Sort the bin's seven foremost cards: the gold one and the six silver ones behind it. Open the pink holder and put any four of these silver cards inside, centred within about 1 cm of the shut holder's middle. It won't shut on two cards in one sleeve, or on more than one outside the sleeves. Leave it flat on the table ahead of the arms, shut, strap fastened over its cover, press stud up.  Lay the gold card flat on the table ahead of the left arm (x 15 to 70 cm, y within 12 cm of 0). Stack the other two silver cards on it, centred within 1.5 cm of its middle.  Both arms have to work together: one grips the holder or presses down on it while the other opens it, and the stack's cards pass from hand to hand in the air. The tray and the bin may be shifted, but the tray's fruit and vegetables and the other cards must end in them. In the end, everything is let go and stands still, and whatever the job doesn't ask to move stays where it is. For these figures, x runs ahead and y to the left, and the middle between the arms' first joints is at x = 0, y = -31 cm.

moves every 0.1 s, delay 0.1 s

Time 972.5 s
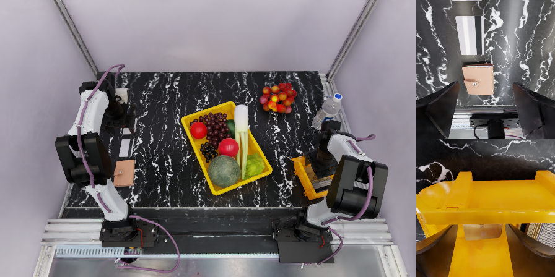C560 R602733348525597502526496403062 L418707379502598518600498501071

R499511500
R498511499
R498509498497500502500
R497508498497500502500
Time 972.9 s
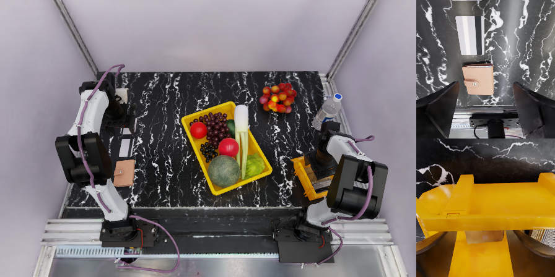C560 R602734349526597503526496403062 L418707379502598518600498501071

R497507498497500502500
R497506498
R498506498
R498505499
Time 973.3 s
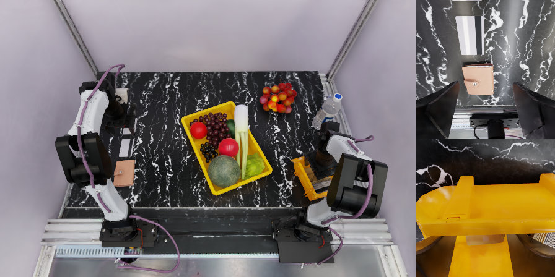C560 R602735349526597502526495403062 L418707379502598518600498501071

R498503500
R498501501
hold
hold
